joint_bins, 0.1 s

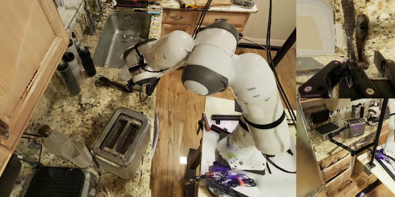R joints 5 35 -25 -115 127 165 -121, 609 -260 70, 62 -15 -77, 22 98 -1, 37. Camera 328 399 934, 13 -56 -82, -97 -23 0

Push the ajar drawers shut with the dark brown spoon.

128 132 128 130 131 126 126 106
